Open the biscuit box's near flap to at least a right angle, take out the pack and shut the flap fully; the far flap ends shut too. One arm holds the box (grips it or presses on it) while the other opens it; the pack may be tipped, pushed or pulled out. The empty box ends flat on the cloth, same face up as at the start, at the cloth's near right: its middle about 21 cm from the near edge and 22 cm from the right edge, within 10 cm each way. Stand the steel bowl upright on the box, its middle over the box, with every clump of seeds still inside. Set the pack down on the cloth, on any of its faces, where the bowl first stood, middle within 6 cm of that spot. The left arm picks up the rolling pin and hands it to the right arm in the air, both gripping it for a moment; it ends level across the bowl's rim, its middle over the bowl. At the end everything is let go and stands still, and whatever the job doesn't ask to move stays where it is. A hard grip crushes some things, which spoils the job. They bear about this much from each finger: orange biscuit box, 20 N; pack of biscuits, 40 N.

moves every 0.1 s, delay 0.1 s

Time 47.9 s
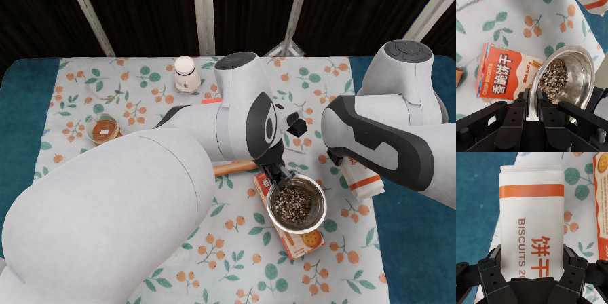C569 R576686315506598483405500468067e566554229 L530682297531587462556450434009e462561234

R501503503
R500503503
R499502503
R499502502
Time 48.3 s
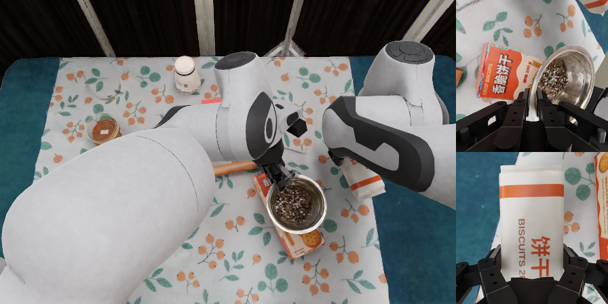C569 R577686315506598483405501468067e566554229 L530682297531587462556450434009e462561234

R500502502
R500502502
R500502502
R500502502
R500502502
R500501502
R500501502
R500500502
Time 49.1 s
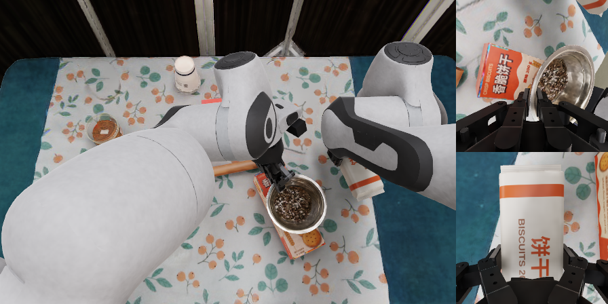C569 R576687315506598483405501468067e566554230 L530682297532587462556450434009e462561234

R501499502
R501499502
hold
hold
hold
